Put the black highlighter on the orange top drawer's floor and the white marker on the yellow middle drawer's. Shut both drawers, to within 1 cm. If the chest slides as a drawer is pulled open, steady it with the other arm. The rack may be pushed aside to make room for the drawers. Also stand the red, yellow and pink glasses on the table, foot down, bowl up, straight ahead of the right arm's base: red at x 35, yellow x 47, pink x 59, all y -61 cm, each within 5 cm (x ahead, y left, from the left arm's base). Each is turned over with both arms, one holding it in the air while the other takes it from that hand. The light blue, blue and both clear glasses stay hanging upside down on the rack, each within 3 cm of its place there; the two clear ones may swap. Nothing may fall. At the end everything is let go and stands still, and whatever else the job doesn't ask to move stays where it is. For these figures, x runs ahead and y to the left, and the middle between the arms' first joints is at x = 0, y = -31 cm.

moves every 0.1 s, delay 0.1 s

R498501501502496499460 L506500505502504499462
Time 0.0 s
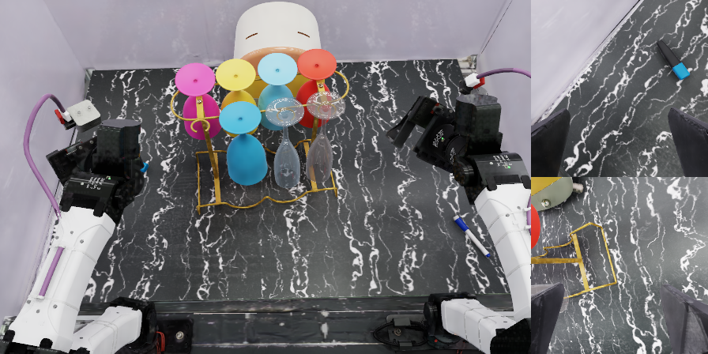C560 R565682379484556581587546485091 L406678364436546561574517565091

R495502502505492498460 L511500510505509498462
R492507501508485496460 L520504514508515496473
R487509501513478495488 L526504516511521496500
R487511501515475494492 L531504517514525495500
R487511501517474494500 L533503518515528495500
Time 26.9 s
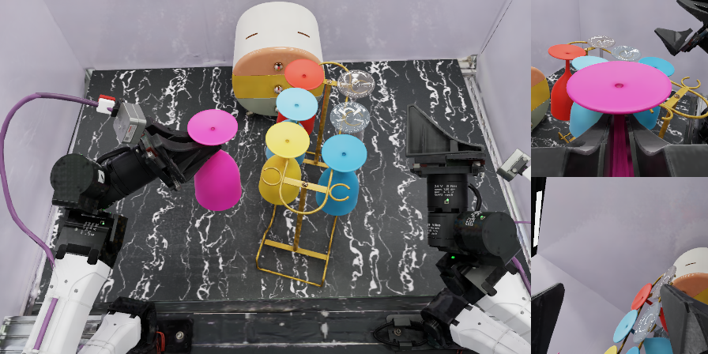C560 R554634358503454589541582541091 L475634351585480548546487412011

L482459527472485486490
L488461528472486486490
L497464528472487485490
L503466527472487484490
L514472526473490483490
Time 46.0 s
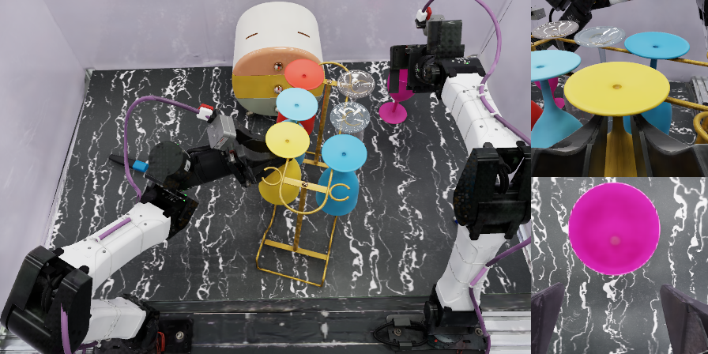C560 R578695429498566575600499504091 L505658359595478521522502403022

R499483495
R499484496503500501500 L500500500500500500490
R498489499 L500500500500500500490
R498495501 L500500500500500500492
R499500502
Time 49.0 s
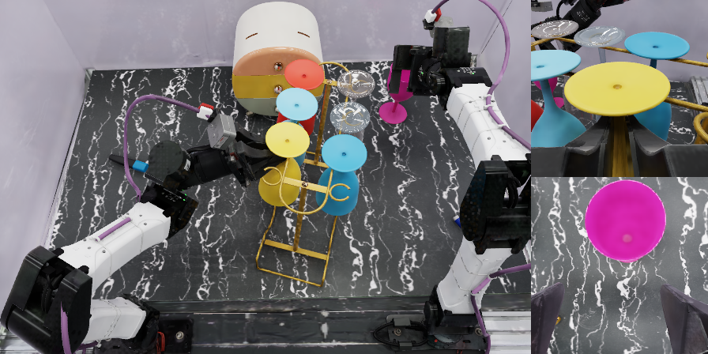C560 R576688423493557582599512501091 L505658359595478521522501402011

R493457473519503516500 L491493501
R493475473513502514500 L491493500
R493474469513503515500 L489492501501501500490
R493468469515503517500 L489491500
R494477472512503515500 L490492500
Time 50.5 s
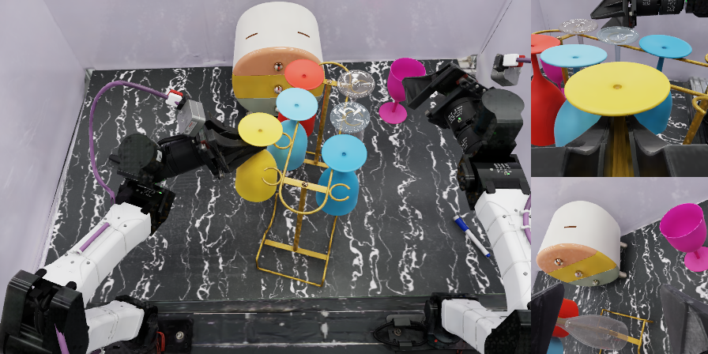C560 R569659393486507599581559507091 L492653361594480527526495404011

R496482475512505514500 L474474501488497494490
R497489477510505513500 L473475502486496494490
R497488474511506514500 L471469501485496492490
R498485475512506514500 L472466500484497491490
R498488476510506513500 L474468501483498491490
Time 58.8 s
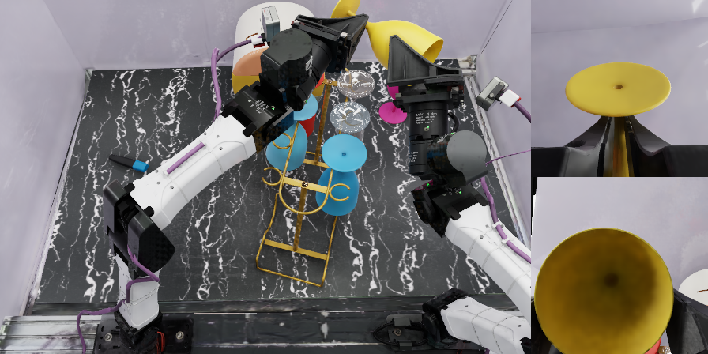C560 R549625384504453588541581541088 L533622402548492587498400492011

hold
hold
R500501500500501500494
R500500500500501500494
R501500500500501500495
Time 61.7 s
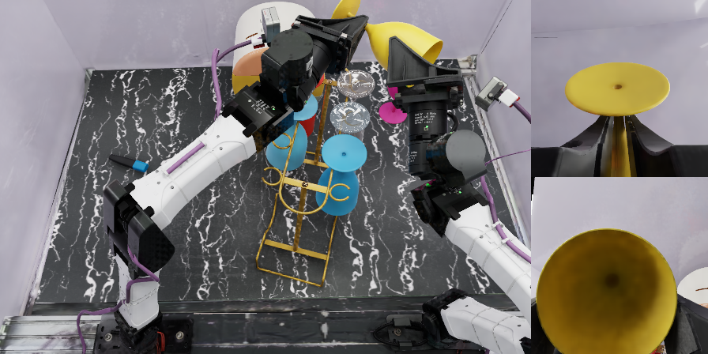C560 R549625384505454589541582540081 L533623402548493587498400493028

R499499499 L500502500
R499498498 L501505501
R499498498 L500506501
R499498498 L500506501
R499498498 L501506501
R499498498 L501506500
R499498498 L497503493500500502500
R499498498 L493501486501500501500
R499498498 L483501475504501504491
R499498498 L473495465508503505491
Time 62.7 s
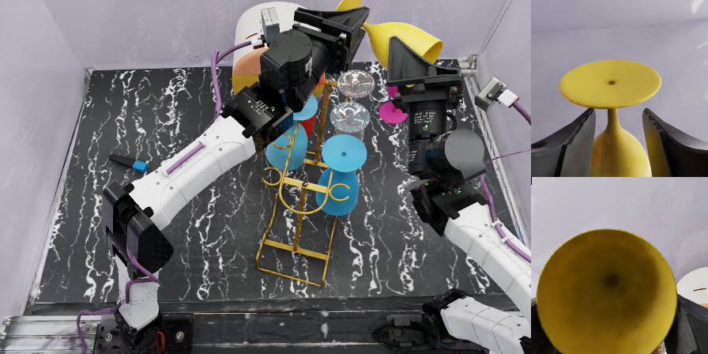C560 R549626385505455589541582539081 L533624401548493587498400493044

R499498498 L473485468510503503493
R499504505496498496490 L468475477515504504500
R499509512492496491490 L466475487518505507500
R508511521487496486490 L465488499521506513500
R518511528484497483490 L462492509524506516500
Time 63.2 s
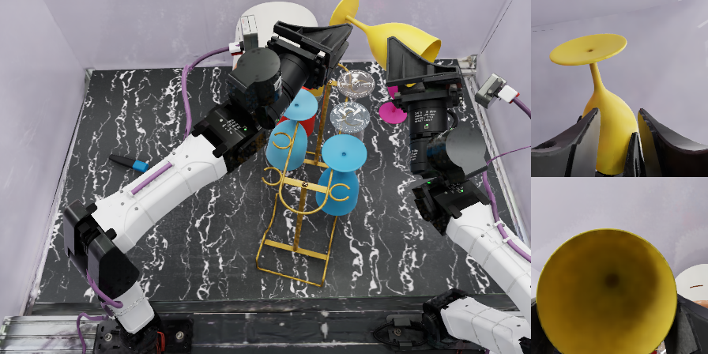C560 R550626386502457590544581538081 L524620391554487584502401484036

R523517530483497481490 L465495510526507516500
R522527531481497480490 L469497505527509517500
R517541530479496478490 L471504500528510517500
R515545527478496478490 L471506497529510517500
R513546522479496478490 L471511494529509517500
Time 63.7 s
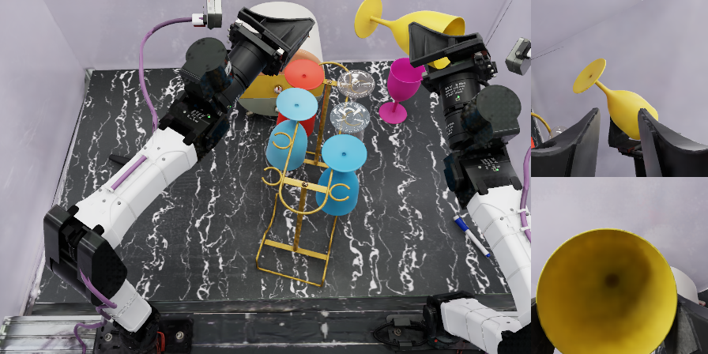C560 R561629395495473596561575524081 L509622398562479576518410461036

R513545519480497478490 L472513493530509517500
R513546516481497479490 L473516491530509518500
R513548516481497479490 L473518490531509518500
R514549514481497479490 L473521489532509518500
R514550514481497478490 L474523487532509518500
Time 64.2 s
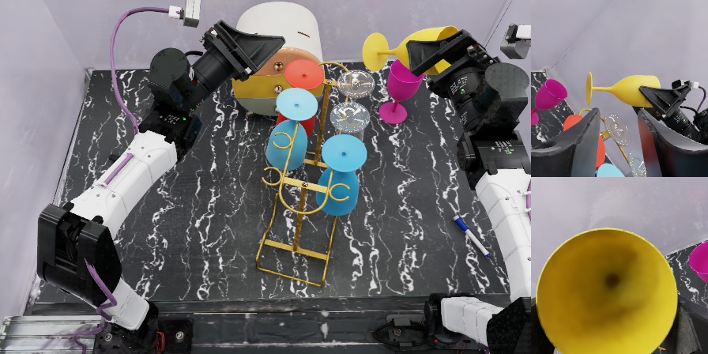C560 R567644401488498599578562511081 L498631400573474563529428437036

R514550512482497478490 L476525487533509518500
R514550511482497478490 L478527488533509518500
R514550511482498478490 L482530491532509518500
R515550511482498478490 L486536494531509518500
R514549511482498478490 L492542499527509517500
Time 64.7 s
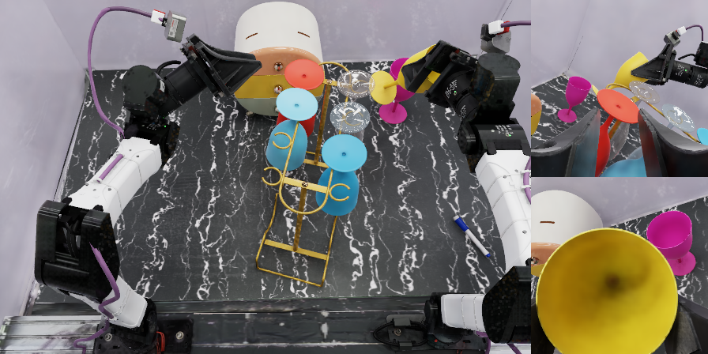C560 R571662405485523596590543503081 L489638396584471545531459414036

R514550510482497478490 L496546502525508516500
R516550510482498478490 L505544502523509515500
R517550510483498477490 L511542501522510513500
R518550512484499477490 L520537501520510511500
R518550513484499477490 L527531502518510509500
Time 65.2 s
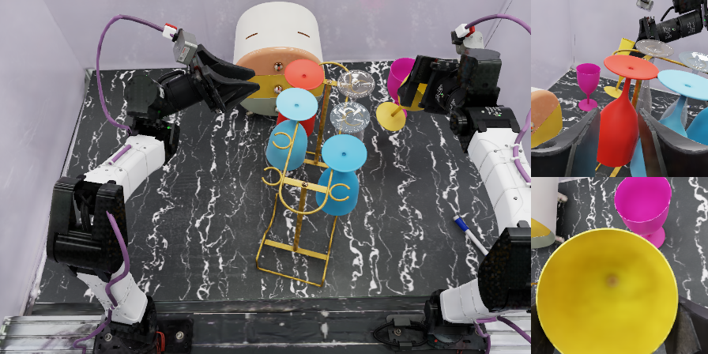C560 R574679408487546588598522503081 L490652396593476526524489404036

R515549515487500480490 L527521502514508506500
R512545515490500483490 L524510501511507504500
R510534511494501487490 L515505502507503502500
R508528509497501491490 L506504505504500501500
R506524508499502493490 L503505506
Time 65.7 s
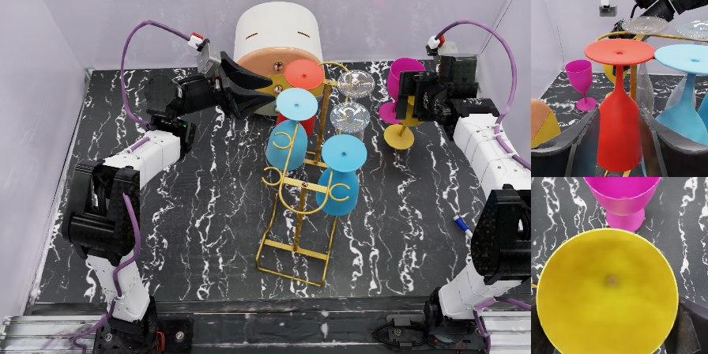C560 R577695412494561579600505505081 L497658395597479514515503401036

R505525508500502495490 L502506506
R504527506499502496490 L502506506
R503528503498502497490 L502506506
R503524502498502497490 L502506506
R503522501499502497490 L502506505
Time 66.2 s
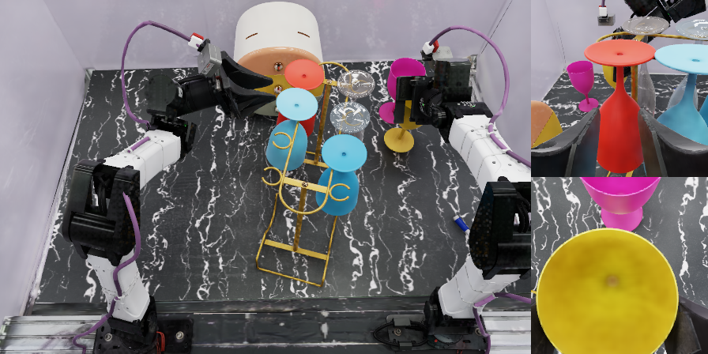C560 R578700413494562578600503505081 L498658395597479514515504401036

R503522501498502497490 L502504504
R503521500498502497490 L501501502
R503521500498502497490
R503521498497502497490
R503520498497502497490
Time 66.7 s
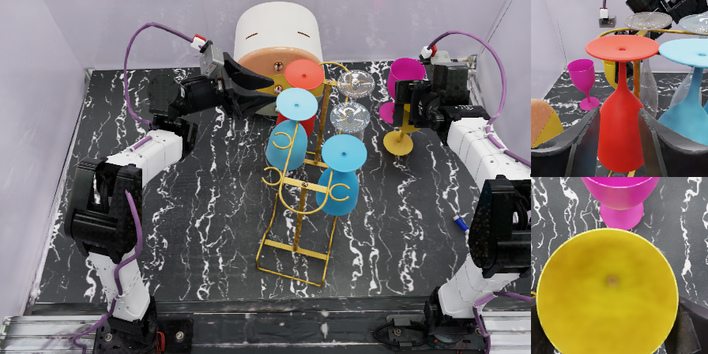C560 R578703413494562578600502505081 L498659396597480513515505401036

R503518499498503497490
R503516499498503497490
R503516499498503497490
R503514500498502497490
R504514500498503497490
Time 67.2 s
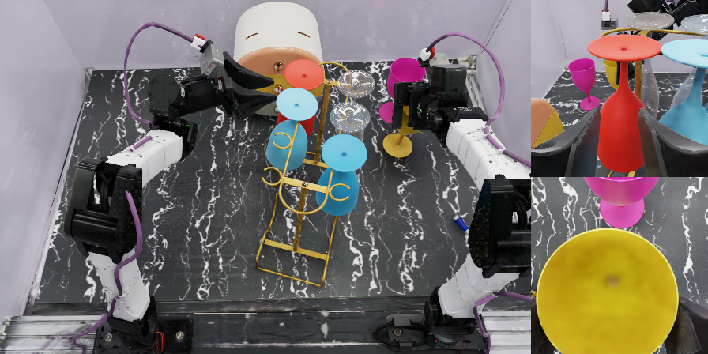C560 R578704412495563578600502505081 L498659396597480514516504401036

R503513500498502498490
R503509500
R502503500
R501499501
hold
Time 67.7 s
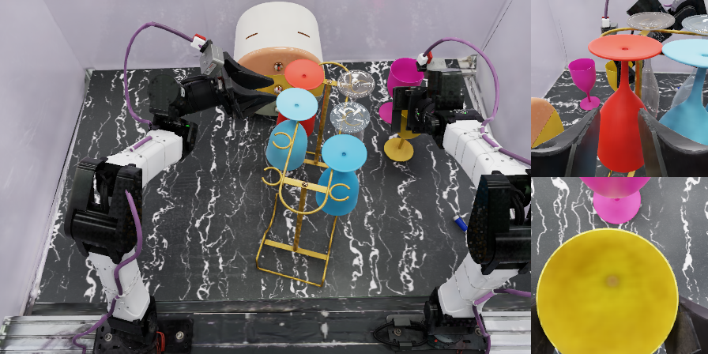C560 R578708412498565576600500503081 L498659396597480515516504401036

hold
hold
R500499500500500500514 L504498501500500499500
R500499500500500500511 L508497502500499498500
R500499500500500500511 L517497503500498497500
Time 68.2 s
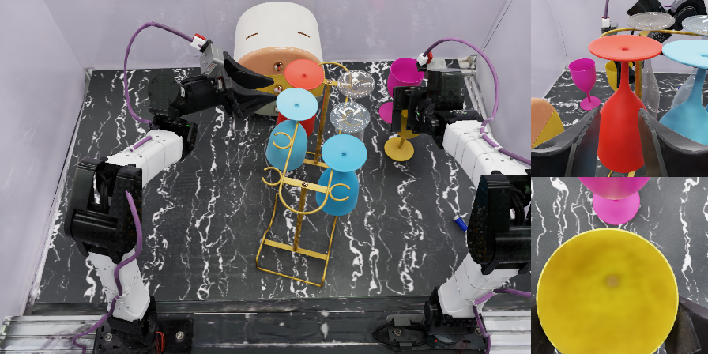C560 R579708412498564577600500503085 L498659397597479515516504401036

L525499503500498497500
R500499496 L531502504500499497500
R500498493498500500500 L533505506
R500494485 L528507507500499499500
R500489478496500500500 L523508507499499500500
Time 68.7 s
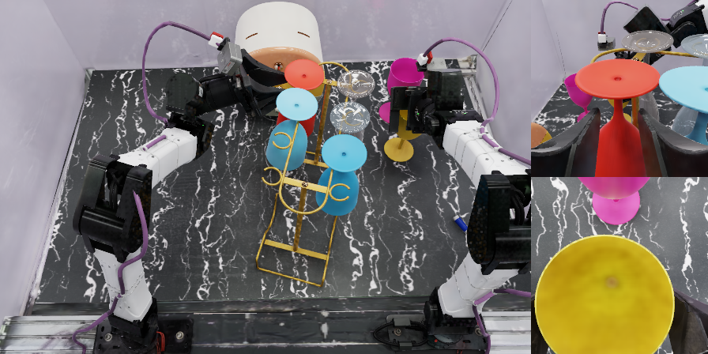C560 R579708412498564577600500503091 L508656396596476514515505401036

R500478468496500500500 L515507505
R500469464496500500500 L509506505500500500500
R500472468497500500500 L505506504
R500475472497500500500 L503506503
R500480477497500500500 L502506502
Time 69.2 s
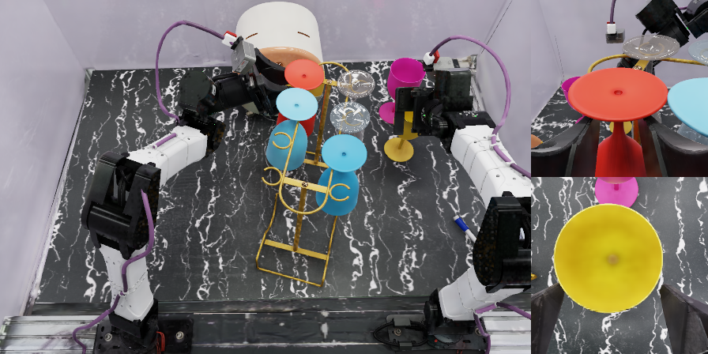C560 R579700405498565576600500503091 L513657397596475514515505401036

R500481480497500500500 L502505501
R500477483 L502505501
R500476487 L502505501
R500474491502500500500 L502503500
R500475493
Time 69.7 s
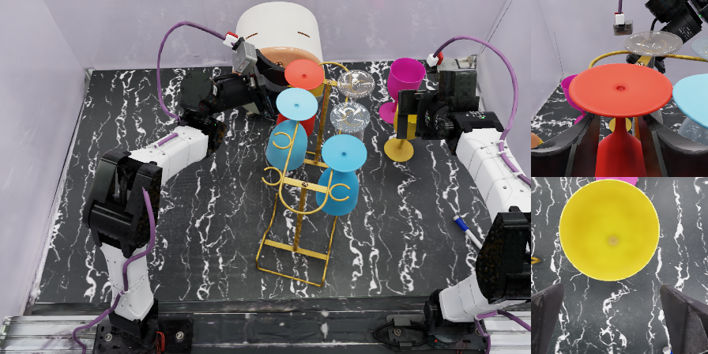C560 R579697399498568574600500503091 L513658397596476514515504401036

R500476494503500500500
R500475495504500500500
R500476496504500500500
R500478497504500500500
R500480499504500500500
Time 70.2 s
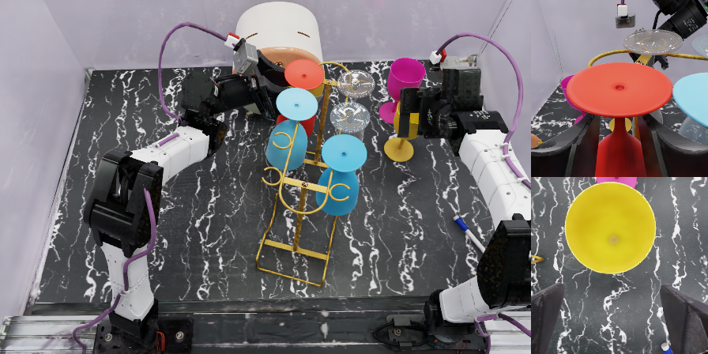C560 R579694398498566575600500503091 L514658397596476513515504401036

R500482499503500500500 L499500500500500500486
R500482499 L499500500500500500486
R500482499 L499500500500500500489
R500483499
R500483498
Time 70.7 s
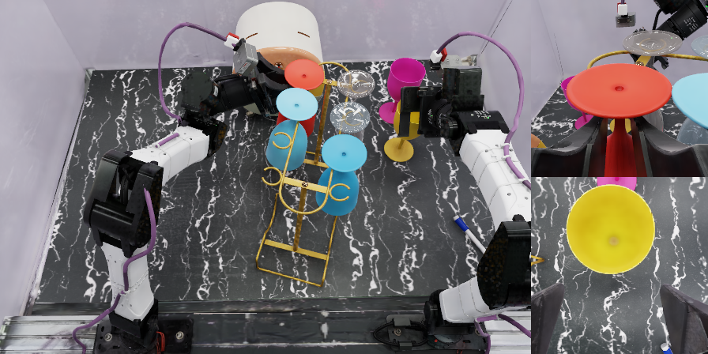C560 R579693398498566575600500503091 L514658397596475513515505401022

R500484498
R500485498 L499501500500500500490
R500490498 L500501500500500500490
R500497498 L500500500500500500492
R500502499
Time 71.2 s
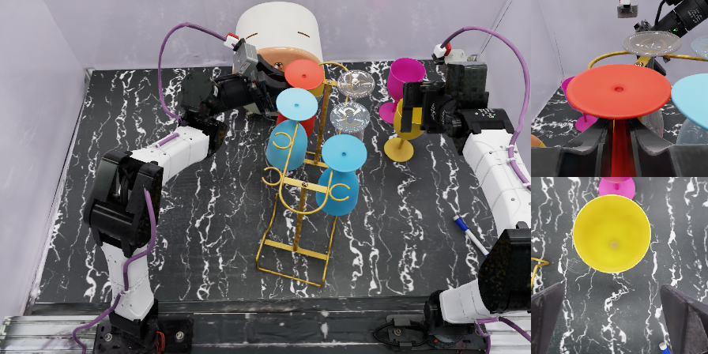C560 R579688398498563578600500503091 L514658397596475513515505401012

R500504500
R500503500
R500502501 L500501500499500501488
R500502501 L500501500499500501488
R500502501 L500501500500500500490
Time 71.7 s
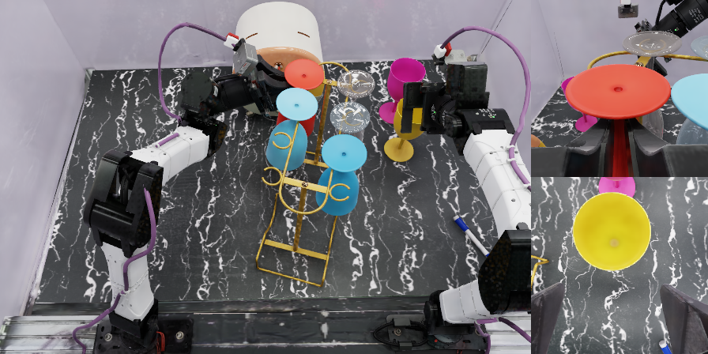C560 R579689398498564577600500503091 L514658397596475513515505401010

R500502501 L500501500499500500490
R500502501 L500501500499500500490
R500502501
R500502501
R500502501
R500502501
R500502501
R500502501
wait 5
R498494500503501504500 L499500500
R496488500506502508500 L498499500501500500490
R492477495512504513500 L495497499
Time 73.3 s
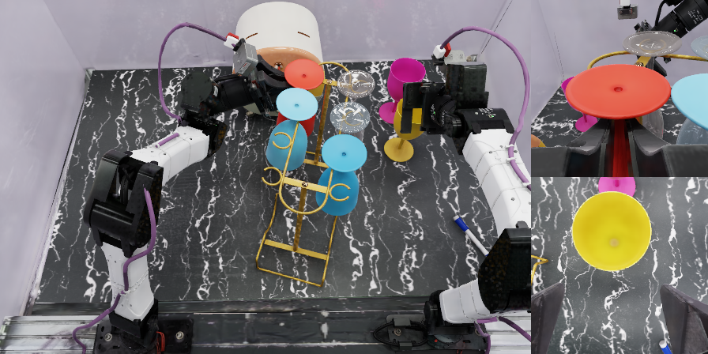C560 R579689398498564577600500503091 L514658397596475513515505401010

R489467489517505518500 L494495498502500500490
R485459481521506522500 L492493497
R485453479523506524500 L489492497
R484455480523506525500 L485490497503501500490
R483459480521505525500 L482489498503501500490
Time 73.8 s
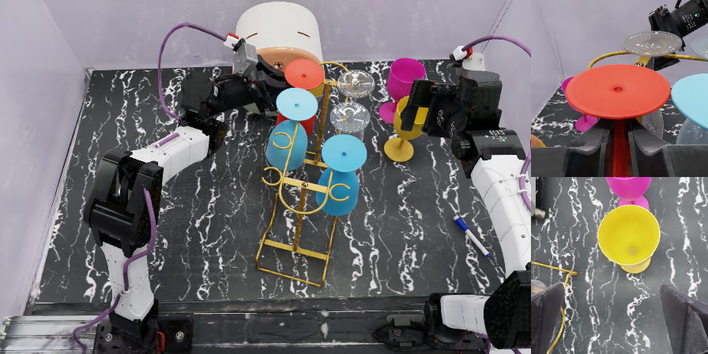C560 R575678393493547588599517498091 L514658397596475513515505401010

R484464480520504525500 L479487496504501500490
R484464480520504525500 L479486495505501499490
R485464479520504525500 L477484496505500499490
R486463479521504525500 L474482497504499499490
R486463479521503525500 L469477507501495498490
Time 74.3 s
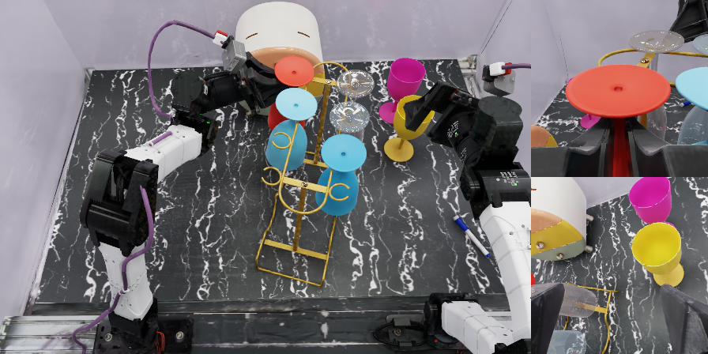C560 R571665385491523597591542498091 L509657399596475514516506401010

R487465479521504525500 L463472517498491496490
R492474486515503519500 L470473513498493496490
R494477487514504518500 L476467517496493494490
R496479488513504517500 L480459522495492491490
R496484487512504516500 L480454525496491490490
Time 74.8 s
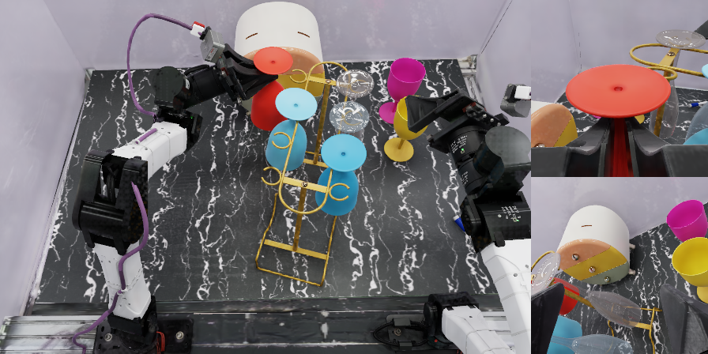C560 R567653378491499600579560507091 L499655406594474524524498403010

R495481484513503516500 L478455533494490489490
R495479483514503516500 L478463538490491488490
R495483484513503515500 L482471538489492489490
R492485483512501516500 L483475540486492488490
R491486482512500516500 L483475540484492487490
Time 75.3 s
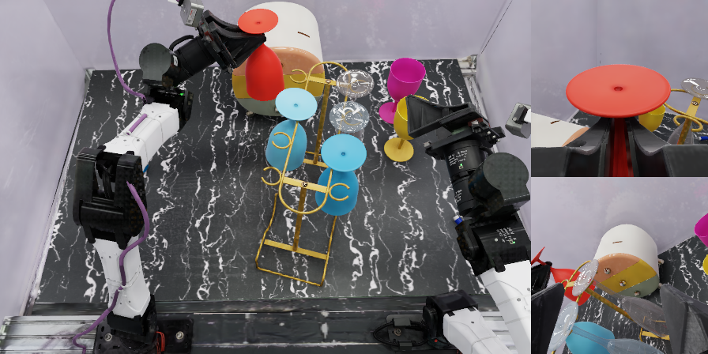C560 R563646372494483598569570516091 L492641417587465535533488406010

R492489485510500514500 L485474534487493488490
R492485483513501516500 L486468533485492486490
R493481481515501519500 L489466532482492484490
R494476477518502522500 L493461527480493482490
R498474476518503524500 L497458522479493481490
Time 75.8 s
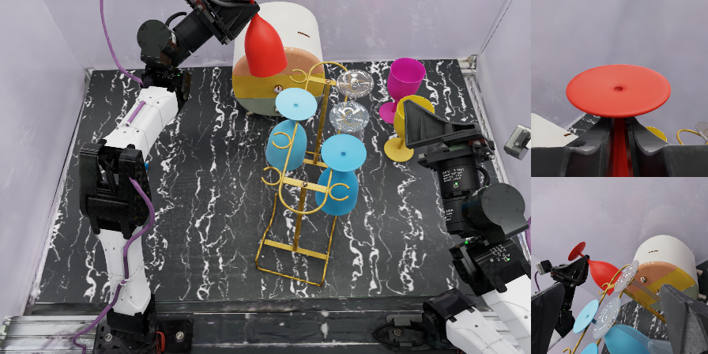C560 R556639364495466594556577531091 L489632429578461549537466414010

R501478481515504520500 L505459510478495481490
R502484485511504515500 L511459502477496480490
R503495493506503507500 L521464490477498480490
R500506500501502501500 L526463479477498480490
R499512504 L528462469479497481490
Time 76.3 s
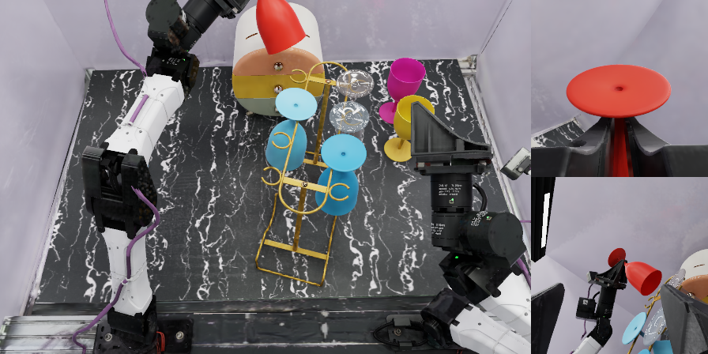C560 R554631357503452587538582544091 L493624435566463566533435431010

R496514505497501497500 L527456460481496480490
R496515505497500496500 L526456455483495481490
R496515505497500496500 L525466457483495481490
R495515505497500496500 L516478470486495486490
R494515505497500496500 L516489475486496488490
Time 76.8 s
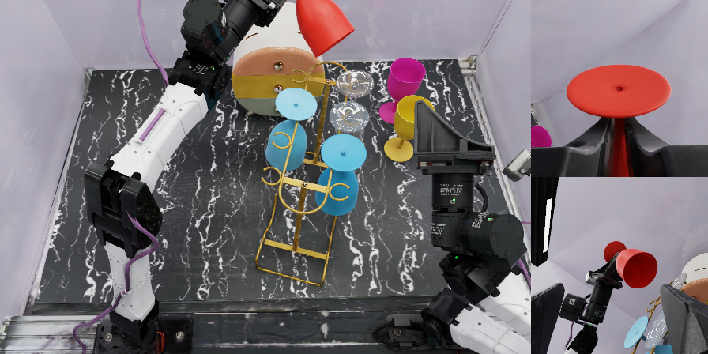C560 R555631357505451587537582544091 L508617423557471577520414452010

R495513504498500496500 L518495476487497489490
R497507502499500497500 L518493473488498489490
R498502500 L521489467488498488490
L524484462488498486490
L519481465489497486490
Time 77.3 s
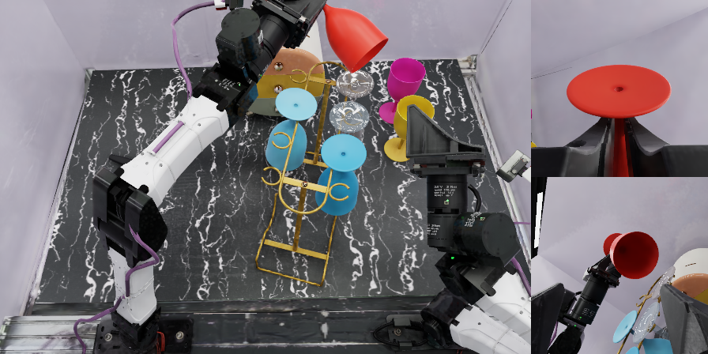C560 R554634358504453588540582541091 L519624417552484584514405473010

L515483469490496487490
L510484475491496488490
L507482478492496488490
L504478481494496488490
L502473483497498489490
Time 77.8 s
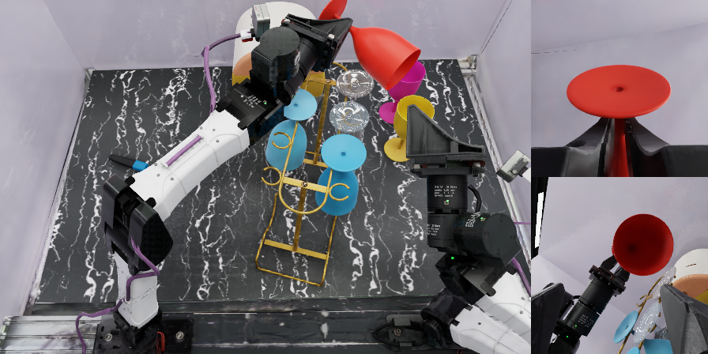C560 R554634358504453588540582542091 L529630408547496588508401492010

L501468484501500490490
L501466486503501491490
L502467486504502492490
L504467485505503492490
L505468485505504493490
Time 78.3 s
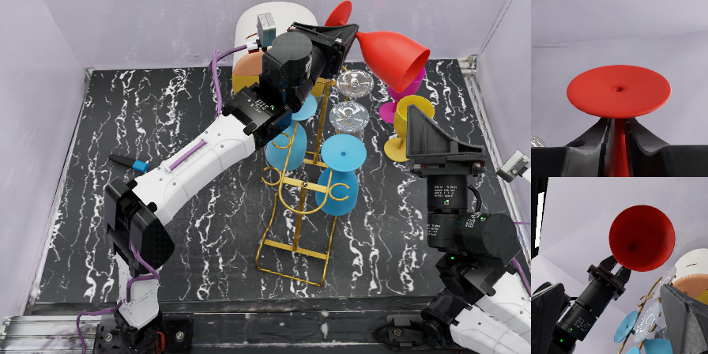C560 R554634358504453588540582542091 L531630406545500589505400497010

L506469486505504493490
L505469487505504493490
L503469489505503493490
L502472491505503494490
L501475493505503494490
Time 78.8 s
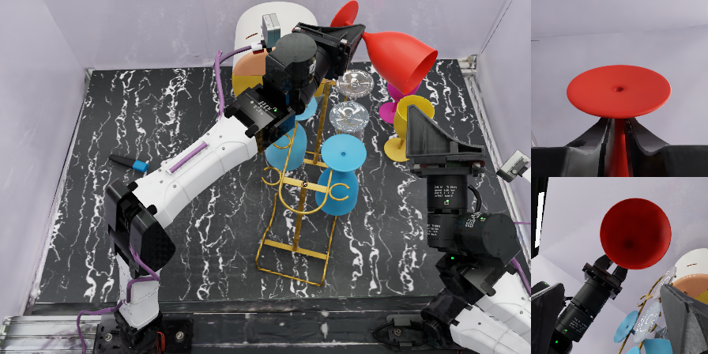C560 R554634358504453588540581542091 L533629403546499589503400497010

L500475493505502494490
L500475493505502494490
L500475493505502494490
L500476493505502494490
L500478494504502495490
L500483495503502496490
L499489497502501498490
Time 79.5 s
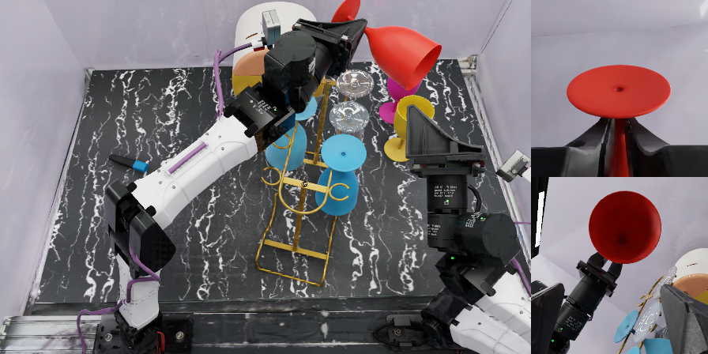C560 R554634358504453588540581542091 L533624402547495588500400494010

L500495498
hold
hold
hold
R499495504502500502500
